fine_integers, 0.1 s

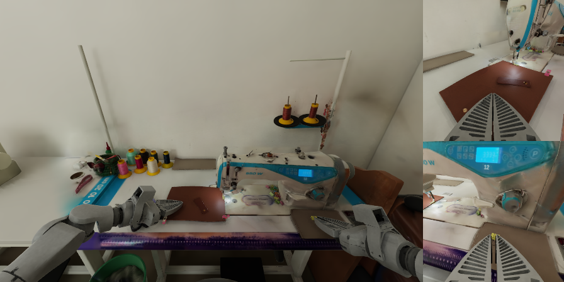R 287 -357 60, 82 20 -54, 23 -97 -1, 7. L 400 158 20, 60 -67 -44, -75 -66 -1, 0. Base. Camera -124 24 583, 89 0 -45, 0 -100 0
28748,-35706,5984,-26390,-3055,-14411,708,40019,15847,1962,21479,-9757,13423,0,0,0,0

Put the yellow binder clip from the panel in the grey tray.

28736,-36925,5866,-26423,-3065,-14406,0,39902,16023,1467,21598,-9723,13291,0,-10,11,-4
